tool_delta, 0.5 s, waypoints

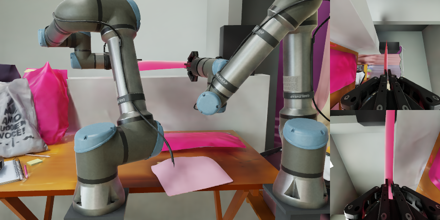R 101 48 1225, -33 0 94, -1 100 0, 10. L -128 27 1349, 94 0 35, 0 -100 1, 5. Camera 447, 0 20 98, 100 1 0

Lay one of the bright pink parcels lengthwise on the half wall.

R500500499500500500490 L500500500500500500539
